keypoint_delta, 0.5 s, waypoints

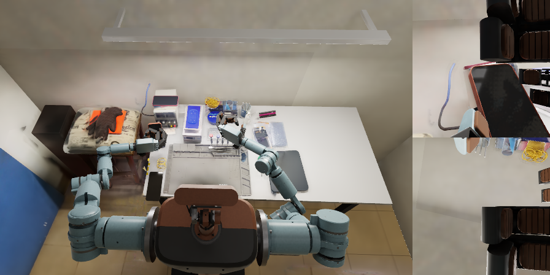R 139 1031 767, 54 -1 84, 81 27 -52, 100, tips -76 -56 119, -102 -167 115, -80 -183 111, -14 -81 61, 5 -92 52. L -302 1166 786, -15 2 99, 97 -20 15, 62, tips -71 70 109, -89 155 115, -57 145 113, -12 82 61, 8 92 53. Camera 1271, -1 84 54, 100 1 0

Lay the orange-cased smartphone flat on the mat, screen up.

R500500500496499502504501498t500500500i500500500m500501500r500500500l500500500 L500491502494500500503498501t500500500m500500500r500500500l500500500
